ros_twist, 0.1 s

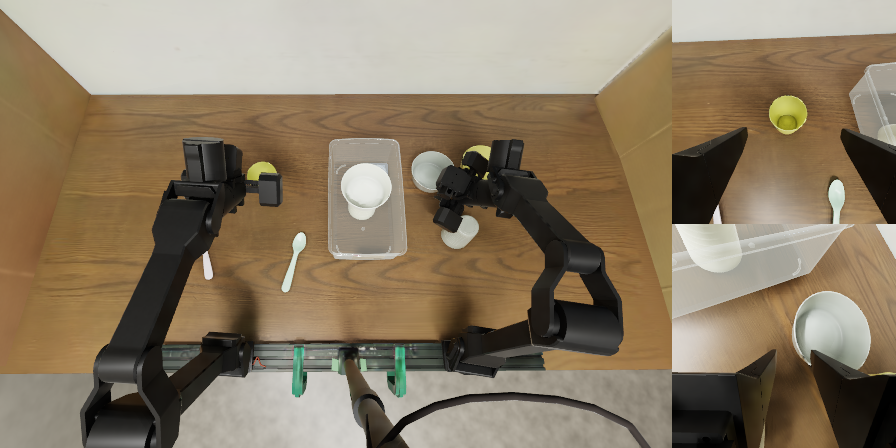R 386 -239 87, 42 34 -84, 85 -46 24, 31. L 362 221 203, 66 -5 -75, -7 -100 1, 86. Camera 62 31 788, 32 -1 -95, 0 -100 0

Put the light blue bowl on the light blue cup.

right_twist: {linear: {x: 0.041, y: 0.028, z: -0.054}, angular: {x: 0.00, y: 0.00, z: 0.00}}
right_gripper: {position: 0.031}
left_twist: {linear: {x: 0.000, y: 0.000, z: 0.000}, angular: {x: 0.00, y: 0.00, z: 0.00}}
left_gripper: {position: 0.086}
